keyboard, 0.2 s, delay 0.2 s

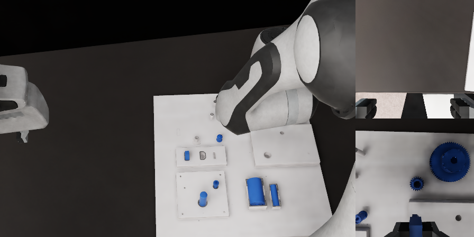R 185 901 594, 0 100 0, 100 0 8, 11. L -304 655 399, 0 100 -2, 99 0 16, 78. Camera 963, 0 83 56, 100 0 0

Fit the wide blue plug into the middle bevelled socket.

R> a25 s12 x6
